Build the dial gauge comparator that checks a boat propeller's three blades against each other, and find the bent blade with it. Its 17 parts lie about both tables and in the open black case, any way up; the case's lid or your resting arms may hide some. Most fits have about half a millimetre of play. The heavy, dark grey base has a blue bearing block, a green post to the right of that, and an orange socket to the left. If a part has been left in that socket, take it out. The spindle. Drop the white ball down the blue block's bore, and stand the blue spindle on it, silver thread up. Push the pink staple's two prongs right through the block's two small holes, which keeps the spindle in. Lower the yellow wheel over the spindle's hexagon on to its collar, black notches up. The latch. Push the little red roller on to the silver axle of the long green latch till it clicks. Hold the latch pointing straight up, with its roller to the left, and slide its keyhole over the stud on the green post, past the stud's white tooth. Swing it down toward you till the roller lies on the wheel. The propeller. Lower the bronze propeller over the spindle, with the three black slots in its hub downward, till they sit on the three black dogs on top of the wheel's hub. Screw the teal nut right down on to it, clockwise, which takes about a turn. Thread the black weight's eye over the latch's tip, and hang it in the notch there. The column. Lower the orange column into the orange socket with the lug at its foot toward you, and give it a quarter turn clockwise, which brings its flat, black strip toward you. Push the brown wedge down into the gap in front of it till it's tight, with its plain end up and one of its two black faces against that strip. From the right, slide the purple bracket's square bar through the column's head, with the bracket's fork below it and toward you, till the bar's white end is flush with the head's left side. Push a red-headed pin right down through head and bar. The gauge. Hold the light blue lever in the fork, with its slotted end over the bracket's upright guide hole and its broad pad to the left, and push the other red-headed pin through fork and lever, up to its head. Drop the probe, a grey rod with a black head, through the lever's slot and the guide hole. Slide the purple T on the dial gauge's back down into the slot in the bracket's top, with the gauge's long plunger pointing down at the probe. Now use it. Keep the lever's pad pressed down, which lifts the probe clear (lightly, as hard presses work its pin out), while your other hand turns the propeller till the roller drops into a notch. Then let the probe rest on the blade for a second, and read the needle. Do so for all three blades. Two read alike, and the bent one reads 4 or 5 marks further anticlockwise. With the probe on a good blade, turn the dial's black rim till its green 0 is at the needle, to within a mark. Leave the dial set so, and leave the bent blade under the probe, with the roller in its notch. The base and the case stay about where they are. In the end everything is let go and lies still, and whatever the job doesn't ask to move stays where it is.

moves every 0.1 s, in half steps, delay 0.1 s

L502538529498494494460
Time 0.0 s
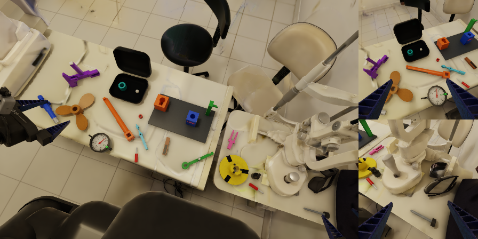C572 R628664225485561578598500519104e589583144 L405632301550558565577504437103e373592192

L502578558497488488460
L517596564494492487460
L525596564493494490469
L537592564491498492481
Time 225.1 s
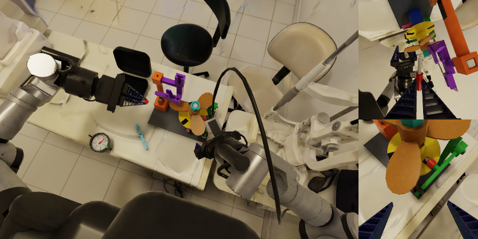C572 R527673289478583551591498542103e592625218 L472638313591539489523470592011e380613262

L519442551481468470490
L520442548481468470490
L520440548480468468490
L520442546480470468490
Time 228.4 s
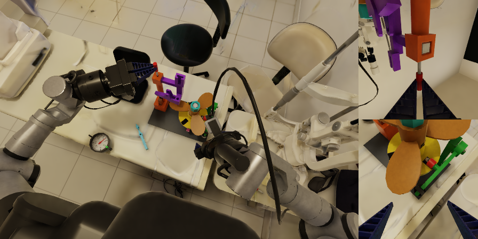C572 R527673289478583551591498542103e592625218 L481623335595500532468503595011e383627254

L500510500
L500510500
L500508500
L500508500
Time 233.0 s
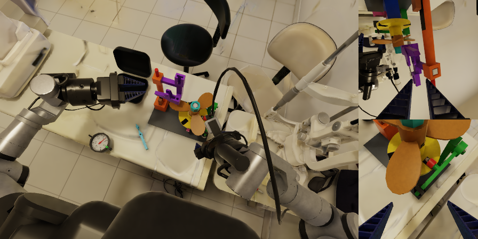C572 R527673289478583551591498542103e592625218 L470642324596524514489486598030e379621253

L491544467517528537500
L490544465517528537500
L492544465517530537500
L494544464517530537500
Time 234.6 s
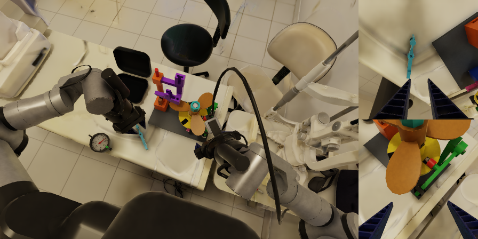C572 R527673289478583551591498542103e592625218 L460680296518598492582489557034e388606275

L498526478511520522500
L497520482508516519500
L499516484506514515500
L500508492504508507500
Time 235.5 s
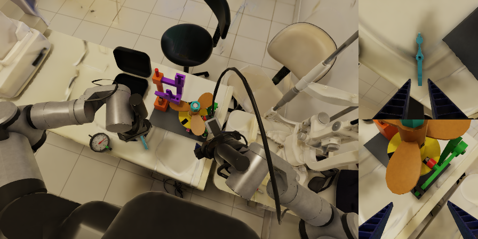C572 R527673289478583551591498542103e592625218 L459686292500600499590501543034e395610279

L498554494
L499542496
L501532498
L499528498
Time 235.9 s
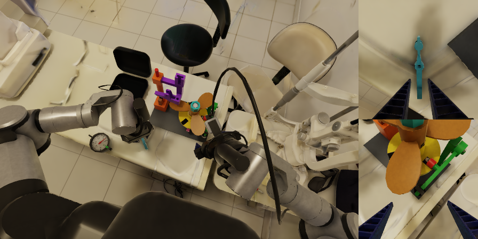C572 R527673289478583551591498542103e592625218 L459695292500600498590501544034e397614278

L499518498498500501467
L499508498498500501467
L499502498500502500480
L499500498500502500491
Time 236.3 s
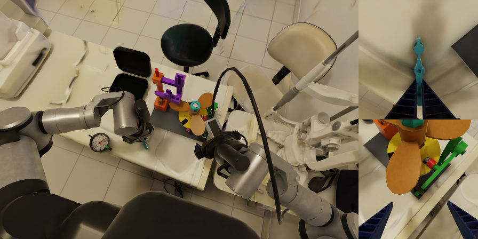C572 R527673289478583551591498542103e592625218 L459698292499600497590502544010e397616278

L499500498500500500491
L500500500500500500491
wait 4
R488466493494510516460 L500460500
R473434487489520532460 L502420501502504499491
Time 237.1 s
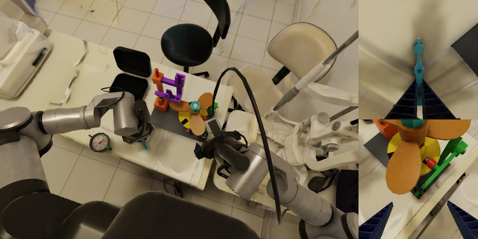C572 R527672288477583550591501541097e592625218 L459697291499600497590502543010e397615278

R472424498495522541460 L515406516512522497491
R474434505502522543462 L525416520515536496491
R475444507505520544474 L529422521519542494491
R472446510505518544489 L530426523521544492491
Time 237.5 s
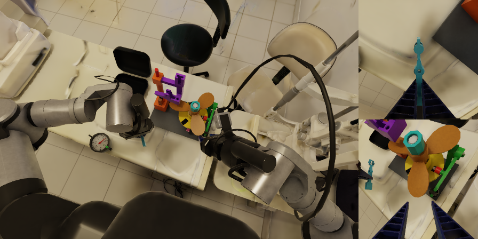C572 R521658288461575553592529527040e593625214 L461680293501600504596498527010e397608281

R467444516505518544500 L529430521519544494491
R462440519505516546500 L527432521519544494491
R453432524508514548500 L529434521521546494491
R448426530508512548500 L530436523521544494491
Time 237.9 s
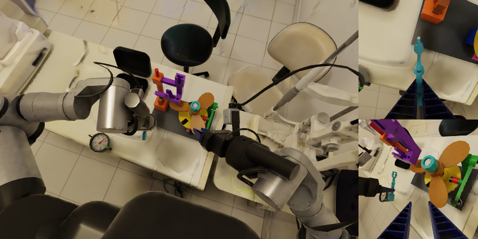C572 R513646292445557561580557518034e591631208 L467667297509598516599492493010e397601283

R449422533510506543500 L531440520519544492491e494458502
R457424538512504540500 L529440521521544492491e491460498
R470440532513504530500 L527444521521544494491
R480458525512502521500 L530444518519544494491
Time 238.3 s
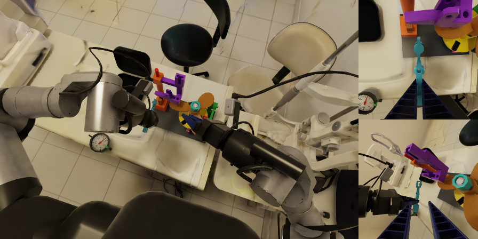C572 R503630298434534567561577521034e585638209 L473655302520595525591491460010e396594283

R487470518511500516500 L529446521519544494491
R492478515508500512500 L529448521521544492491
R496488509504500505500 L529452521519542492491
R499498502 L526454519519542494491
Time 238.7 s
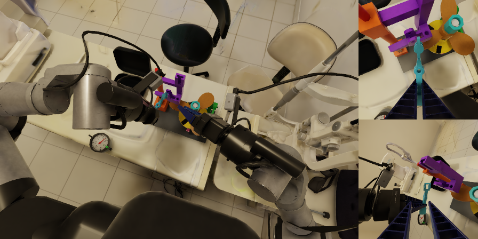C572 R500624302432522570553581526034e582641209 L479645305533590529572496431010e394590282

R500500500 L526458519519542494491
L526460519517542493491
L520472517513532494491
L515480516511524495491e497514497
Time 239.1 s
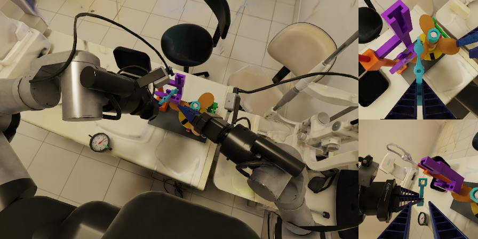C572 R500624302432522570553581526034e581641209 L484637309546584528547504412010e392589280

L513486509510520497491e500516500
L512488507507518496491
L507492504503510497491
hold
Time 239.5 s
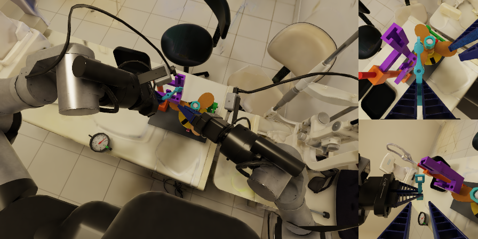C572 R500624302432522570553581526034e581641209 L486634311552581527534509406010e391591280

hold
hold
R482506518
R463512538
R457514539
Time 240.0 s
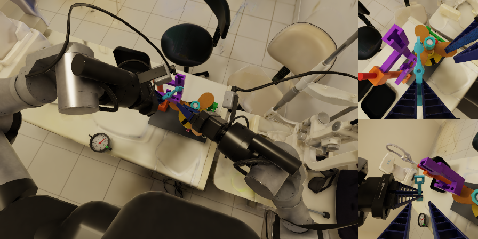C572 R498625305432522570553581526034e580641211 L487634311552581526534509406010e391591280

R464512533
R474510526
R479508521
R482506518
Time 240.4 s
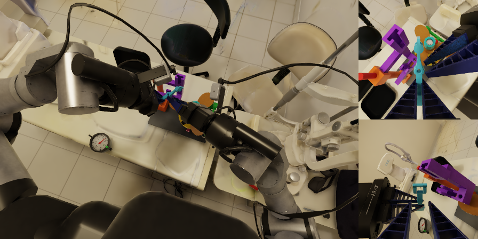C572 R492627311432522569552581526034e574642218 L487634311552581526534509406010e391591280

R484504517
R491502511500502500466
R497500503500502500466
R498500499500500500480
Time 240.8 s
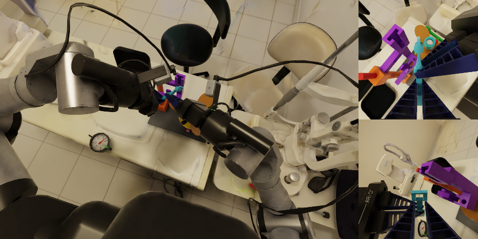C572 R489628314432522570553581525015e572643220 L487634311552581526534509406010e391591280

R498500499500500500490
R498500499500500500490
R498500499500500500490
hold
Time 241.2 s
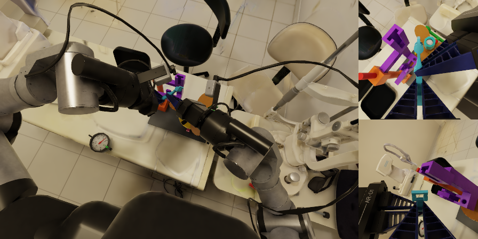C572 R489628313432522570553581525010e572643220 L487634311552581526534509406010e391591280

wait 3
L500500500500500500514
L500500500500500500513
L500500500500500500510
R502502501
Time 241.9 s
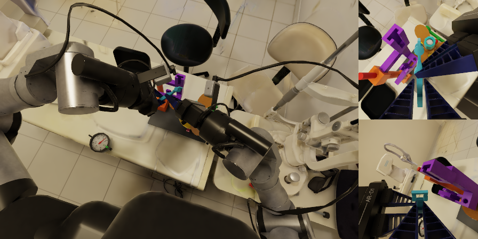C572 R489628313432522570553581526010e572643220 L487634311552581526534509406021e391590279

R502502501
hold
L480468489
L461438480
R521502488515500487490 L468448491503500495500
R538502474530502475491 L485476500504498491500
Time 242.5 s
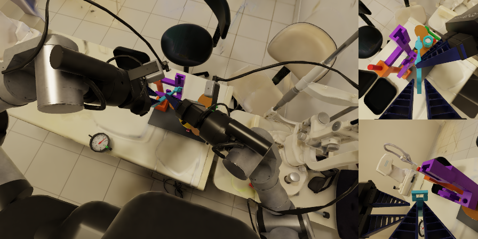C572 R490628313432522570554580527010e572643219 L482626309553581526534508406021e387586276

R533502476523502479491 L495496506502498485500
R515500481513500488490 L501500510505498480500
R511500488512502490491 L501506512504496478500
R512500490510502491491 L501506512504496478500e470506463
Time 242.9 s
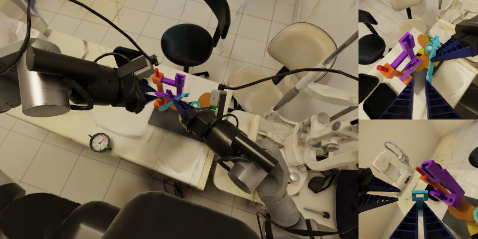C572 R495628309436520574564567537010e577643213 L482623311563572530537506407021e380583269

R509500489508500491491 L499508511505498480500e472508462
R510500491508500493491 L498510507506498479500
R510500493508500493491 L498512507506496479500
R510500493508500491491 L499512504506496479500
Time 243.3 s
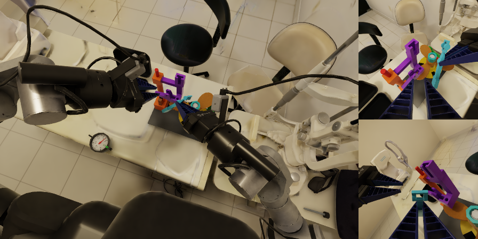C572 R497628307437519576568562540010e578643210 L483624314573559535540505408021e375586260

R505498496505500494490 L501514502514496469500
L499518502520496461500
L494528495522496460500
L496530493524498462500
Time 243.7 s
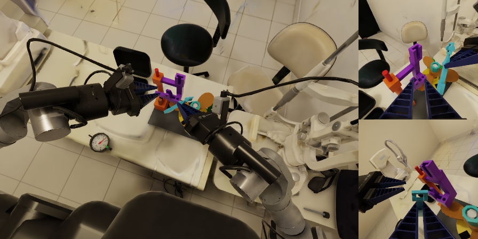C572 R498628307438519576569559542010e579643208 L483625315583535543543507410021e370602250

L495530489518500470500
L491530492512498478500
L492526494512500484500e532600437
L494524493513500482500e567652414
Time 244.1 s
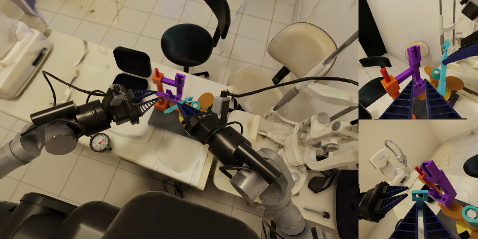C572 R498628307438519576569559542010e579643208 L483630313588512545544512411021e373617237

L492526486514502477500
L493518490506502486500
L493510498504500491500e696632445
L495502504e610558483
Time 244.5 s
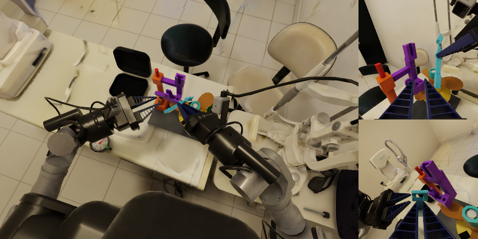C572 R498628307438519576569559542010e579643209 L482634311590500544543514411021e396648220

L495494506
hold
hold
hold
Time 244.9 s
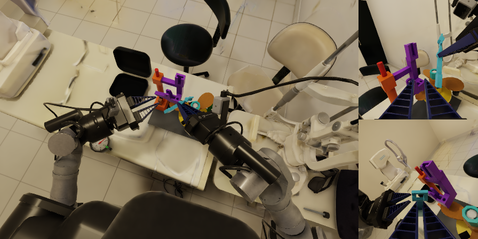C572 R498628307438519576569558542010e579643209 L482634311590498544544513411021e408655219

Le491496498
Le491496498
Le489496499
L499502496482500495513
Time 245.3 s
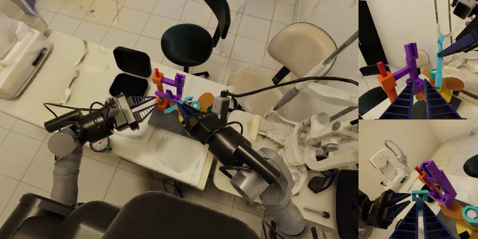C572 R498628307438519576569558542010e579643209 L482634311590498544544513411021e409655219

L498504492463500488513
L497506488457500488508
L497508488457500488500e460482497
R503508489519506507490 L497508488457500488500e456480498
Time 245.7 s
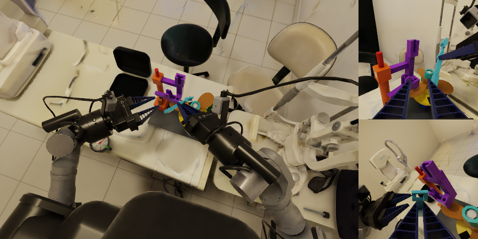C572 R498628307438519576569558542010e579643206 L481634310589502545545487411033e407654219

R505514480537512514490 L498510486457500488500
R501530468537514520490 L496506487457500488500
R504528472537514520491 L497506488457500488500
R505532474539514518491 L497506488457500488500
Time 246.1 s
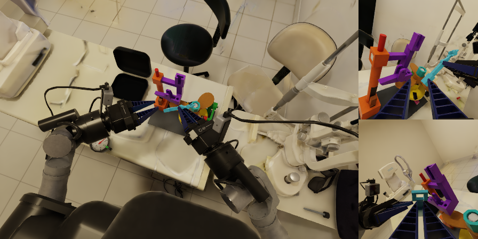C572 R499629303444491582568552552010e573649191 L481636308590507544542455421033e400651219

R505534474538514516491 L496508487456500486500
R503534474536514517491 L496508487456500486500
R503532474536514515491 L497508488457500488500
R502528479531510512491 L495508489457500488500
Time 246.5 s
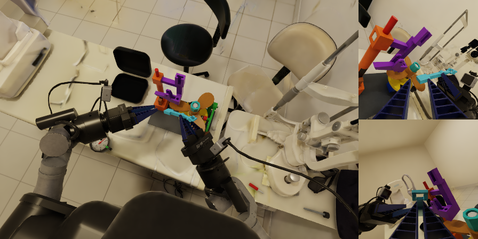C572 R501632298456459580568544559010e569651184 L480637306591511541536428440033e398649220

R500524485524508510491 L495508489456500486500
R501516489519506507491 L495508489456500486500
R501516489516506506491 L497508488455500488500
R501510496509504504490 L495508489455500488500
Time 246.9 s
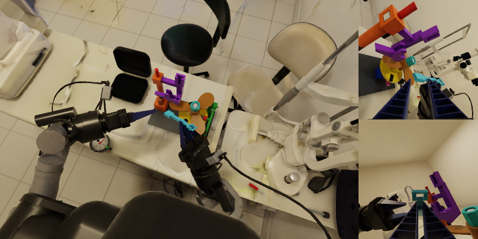C572 R501635294464443574568537563010e564654186 L479638304592514537527410467033e395648221

R498508501 L497508488456500486500
L497508488456500486500
L497510488455500488500e482486503
L497508488455500488500
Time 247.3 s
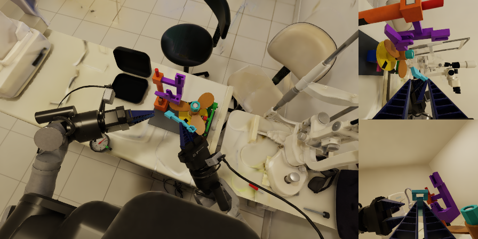C572 R501636294465441573569537563010e562654188 L479639301593516532517402498034e393646222

L497508488456500486500
L497508488458500485500
L495510489459500487500
L495508491466500491500
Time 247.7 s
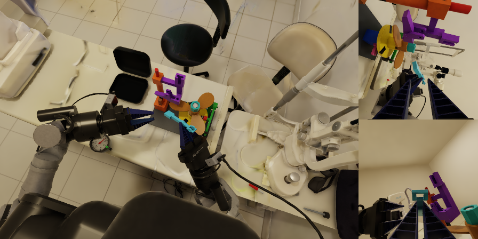C572 R501636294465441573569537563010e562654188 L478640300595515528507404528034e390644223

L498508492471500494500
L500506492477500494500
L498504492479500494500
L498502494488500495500
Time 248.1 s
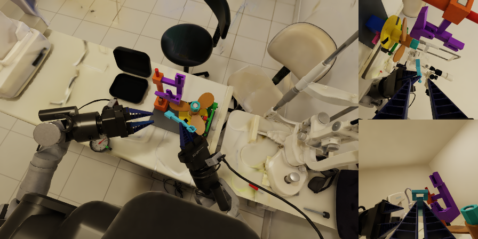C572 R501637294465441573569537563010e562655188 L478641298596515525502411546034e389644223

L499504496
hold
hold
hold
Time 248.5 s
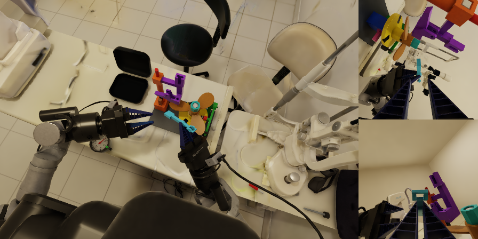C572 R501637294465441573569537563010e562655188 L478641298596515525501413549034e389644223

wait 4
L527502507
L551506512501500502500
L558502512
L549500511
L538500510
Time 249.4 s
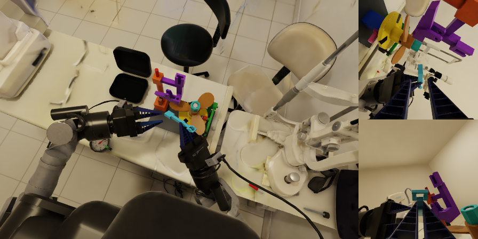C572 R501637294465441573569537563010e562655188 L486643300596516524502413549034e391645226

L531500508
L525502507
L523500508
L512500507500500500467
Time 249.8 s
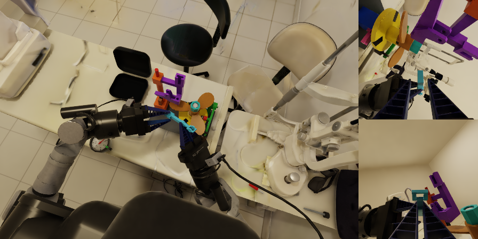C572 R501637294465441573569537563010e562655188 L492643301596515524502413549034e394647230

L503498503500500500467
L501498502500500500480
L501498502500500500491
L501498502500500500491
